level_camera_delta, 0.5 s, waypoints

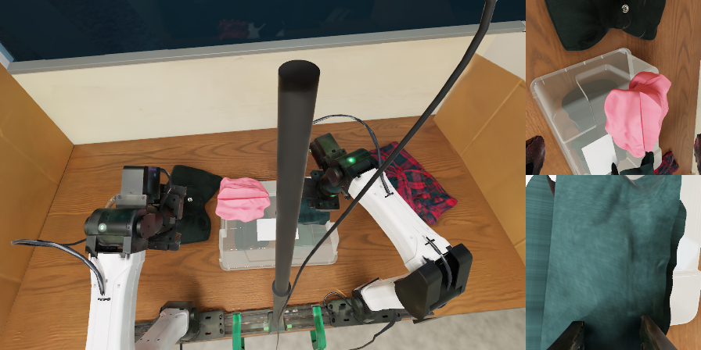R 124 695 389, -20 96 22, -2 -23 97, 33. L -217 602 301, 6 86 51, 11 -51 85, 92. Camera 925, -2 82 56, 100 3 0

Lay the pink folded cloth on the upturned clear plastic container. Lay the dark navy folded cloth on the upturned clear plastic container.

R500507494498499499499 L500500500500500500501
